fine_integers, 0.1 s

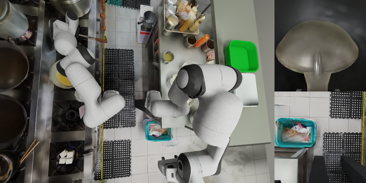R -328 -207 395, 1 1 -100, -2 100 1, 78. L 710 587 68, 12 44 -89, 97 -23 1, 12. Camera 54 105 1045, 9 -15 -98, -1 -99 15
-32839,-20725,39453,-333,31300,172,7782,70960,58662,6833,-22035,-17478,-5370,1184

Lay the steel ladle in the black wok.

-32839,-20724,39453,-333,31300,172,7800,71276,58605,6250,-21942,-17418,-5537,0
